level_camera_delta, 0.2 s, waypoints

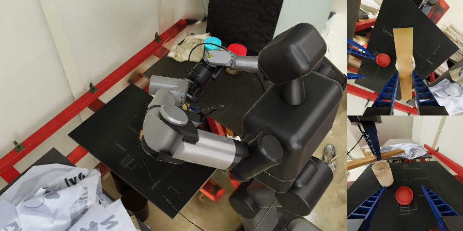R -11 1192 915, -63 37 -68, -74 0 68, 101. L -18 1140 768, 0 100 1, -5 1 -100, 36. Camera 1295, 0 80 60, 100 0 0

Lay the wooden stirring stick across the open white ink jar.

R500501500500499500501 L503500501499500499464
